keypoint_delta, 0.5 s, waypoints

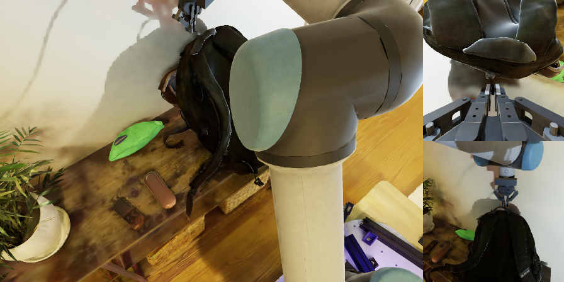R -59 569 700, -5 99 9, -57 5 -82, 6. Camera 1226, 0 87 49, 100 0 0

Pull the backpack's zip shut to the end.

R510502510495502490499500500
